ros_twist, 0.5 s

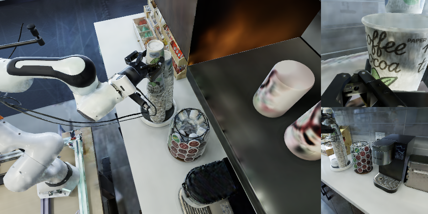R 562 178 495, 85 52 7, -52 85 0, 69. Camera 420 -375 1054, 14 50 -86, 96 -28 -1

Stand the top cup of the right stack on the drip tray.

twist: {linear: {x: -0.094, y: -0.069, z: 0.000}, angular: {x: 0.30, y: 0.22, z: 0.05}}
gripper: {position: 0.069}
